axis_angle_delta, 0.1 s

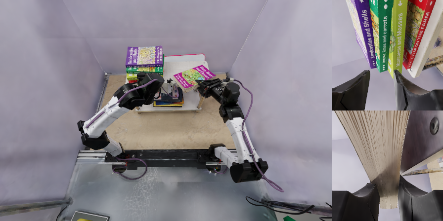R 315 -171 383, 86 49 -12, -12 -4 -99, 22. L 297 113 449, 93 1 -37, -37 -1 -93, 38. Camera -176 -3 952, 49 1 -87, 0 -100 -1

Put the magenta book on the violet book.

right position: -0.1 0.0 0.2; rotation: -0.25 -0.97 0.05 0.6; gripper: 0.0
left position: 0.0 0.0 0.0; gripper: 3.8
